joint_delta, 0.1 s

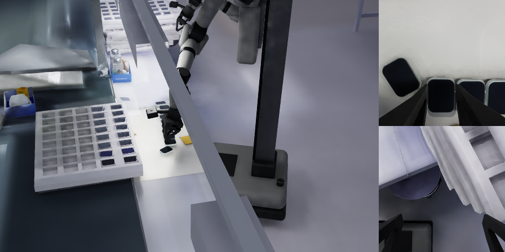R joints 18 29 26 -141 55 89 20, 433 -307 145, 50 -1 -86, 0 -100 2, 89. L joints -31 4 103 -71 -98 16 -73, 282 628 41, 29 13 -95, 39 -92 -1, 31. Torso joints 642. Base. Camera -115 2150 1079, 17 -83 -53, -98 -20 0

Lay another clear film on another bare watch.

L506503499504506501500497 B500500500
